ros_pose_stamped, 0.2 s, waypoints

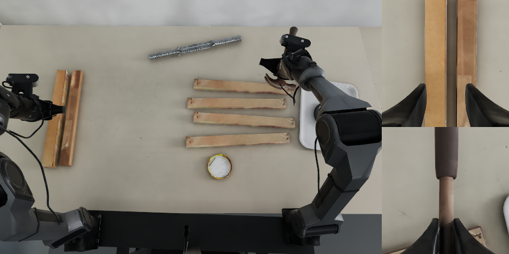R 475 -311 85, 45 -19 -87, -35 -93 2, 13. L 327 432 118, 32 4 -94, 1 -100 -4, 39. Camera 1 4 851, 34 -1 -94, -2 -100 0
right_pose: {position: {x: 0.4748, y: -0.3105, z: 0.0852}, orientation: {x: 0.952, y: -0.173, z: 0.246, w: 0.053}}
right_gripper: {position: 0.0133}
left_pose: {position: {x: 0.3266, y: 0.4320, z: 0.1179}, orientation: {x: -0.986, y: -0.002, z: -0.164, w: 0.022}}
left_gripper: {position: 0.0387}

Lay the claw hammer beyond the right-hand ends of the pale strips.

right_pose: {position: {x: 0.5035, y: -0.3487, z: 0.0964}, orientation: {x: 0.931, y: -0.243, z: 0.263, w: 0.075}}
right_gripper: {position: 0.0000}
left_pose: {position: {x: 0.3269, y: 0.4322, z: 0.1180}, orientation: {x: -0.986, y: -0.002, z: -0.165, w: 0.022}}
left_gripper: {position: 0.0382}
